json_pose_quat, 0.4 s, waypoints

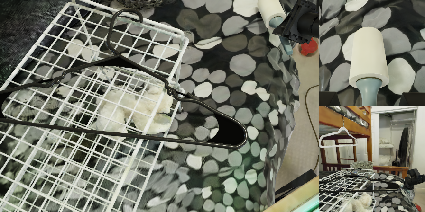R 523 -70 391, 75 -16 -64, -51 -76 -40, 20. Camera 209 503 1074, 37 -20 -91, -48 -88 0
{"arm": {"position": [0.523, -0.070, 0.391], "rotation": [0.072, -0.840, 0.338, -0.418], "gripper": 0.020}}

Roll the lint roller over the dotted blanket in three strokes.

{"arm": {"position": [0.563, -0.012, 0.393], "rotation": [0.089, -0.836, 0.326, -0.433], "gripper": 0.000}}
